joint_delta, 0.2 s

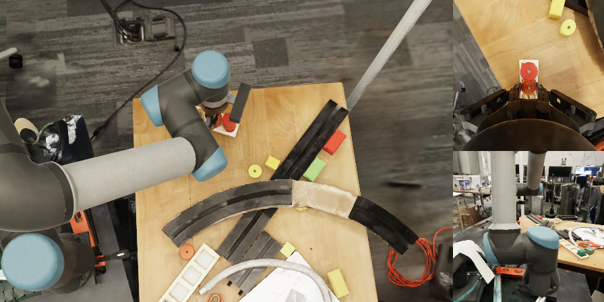R joints -162 -73 114 -132 -90 49, 456 285 60, 1 0 -100, -52 -86 0, 34. Camera 394 -101 1181, 6 25 -97, 98 -22 0

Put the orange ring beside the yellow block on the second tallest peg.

R500505503495500500466
